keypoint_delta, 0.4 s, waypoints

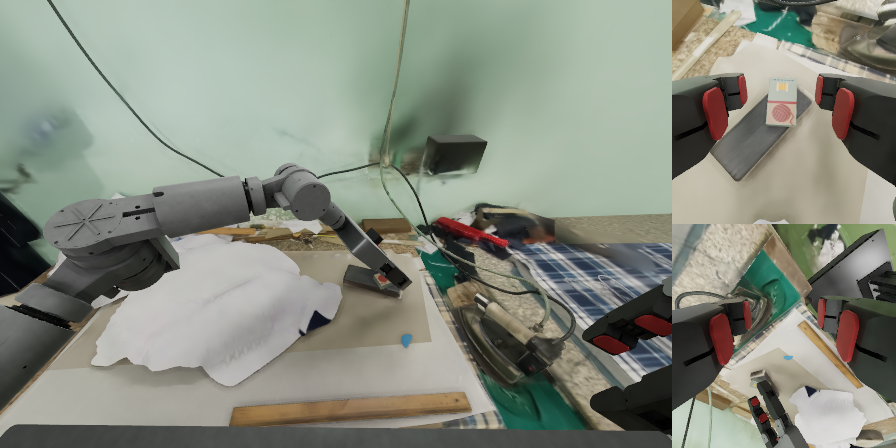R 420 391 156, -12 99 8, -62 -1 -79, 106. L 172 525 504, 57 78 26, 38 3 -92, 106. Base. Camera 608, 0 58 82, 100 0 0

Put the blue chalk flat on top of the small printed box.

R500500500500500500500500500 L488464494497501504502500496 B500500500
